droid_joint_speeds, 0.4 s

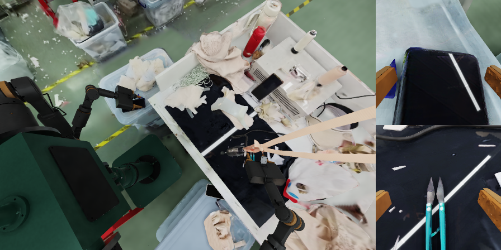R joints 151 -56 37 60 -96 55 -36, 644 -358 494, 49 51 -71, 72 -69 0, 72. L joints -65 -111 87 -140 -15 84 37, 333 346 345, 57 -39 -73, -42 -89 15, 71. Camera 368 -141 1228, 14 17 -98, 79 -62 0

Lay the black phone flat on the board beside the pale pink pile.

[0.00, 0.00, 0.00, 0.00, 0.00, 0.00, 0.00, 0.01, 0.10, -0.11, 0.13, -0.04, 0.20, -0.14, 0.12, 0.00]
